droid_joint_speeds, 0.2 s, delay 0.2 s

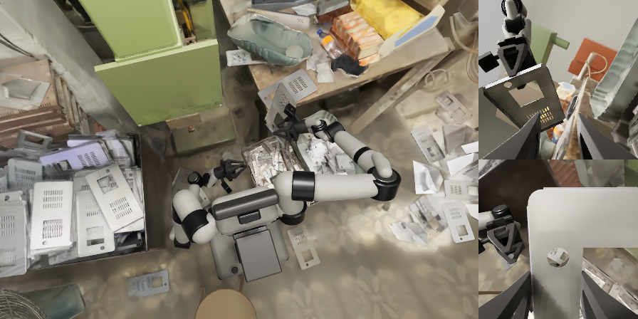R joints -68 103 -87 -121 68 4 -49, 308 -226 175, 30 79 -53, 76 -54 -36, 39. L joints 23 27 -19 -108 -63 -78 4, 229 -59 51, -2 -95 32, -37 -29 -88, 30. Camera -88 42 1302, 27 -7 -96, -26 -97 0

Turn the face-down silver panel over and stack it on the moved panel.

[0.00, -0.33, 0.23, 0.21, 0.18, 0.49, 0.44, 1.00, 0.00, -0.04, 0.01, 0.03, -0.03, -0.04, 0.01, 0.66]
